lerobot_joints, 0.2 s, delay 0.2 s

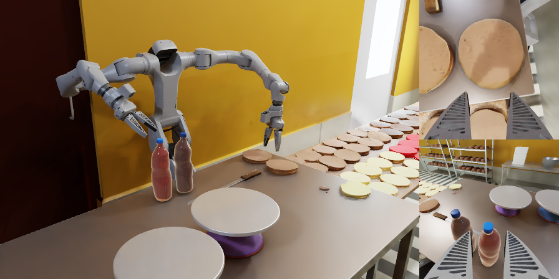R joints -147 -52 86 -137 73 -60 28, 403 -383 308, 73 33 -61, 41 -91 0, 69. L joints -5 82 108 -104 -5 11 -70, 444 388 51, 0 -11 -99, -99 15 -1, 88. Camera 1669 -1187 812, -70 63 -34, 67 74 0
{"right_j1.pos": -146.8, "right_j2.pos": -51.7, "right_j3.pos": 86.3, "right_j4.pos": -136.7, "right_j5.pos": 73.4, "right_j6.pos": -59.5, "right_j7.pos": 27.8, "right_grip.pos": 58, "left_j1.pos": -5.1, "left_j2.pos": 82.3, "left_j3.pos": 108.0, "left_j4.pos": -103.7, "left_j5.pos": -5.4, "left_j6.pos": 10.6, "left_j7.pos": -69.5, "left_grip.pos": 73}

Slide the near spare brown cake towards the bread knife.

{"right_j1.pos": -146.8, "right_j2.pos": -51.7, "right_j3.pos": 86.3, "right_j4.pos": -136.7, "right_j5.pos": 73.4, "right_j6.pos": -59.5, "right_j7.pos": 27.8, "right_grip.pos": 59, "left_j1.pos": -2.8, "left_j2.pos": 80.1, "left_j3.pos": 109.2, "left_j4.pos": -105.3, "left_j5.pos": -5.9, "left_j6.pos": 13.9, "left_j7.pos": -66.2, "left_grip.pos": 75}
